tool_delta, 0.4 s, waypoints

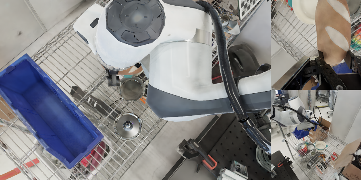R -71 532 277, -21 93 31, 5 33 -94, 42. Camera 748, 0 94 35, 100 0 0

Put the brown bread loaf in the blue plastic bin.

R360506486503484558461
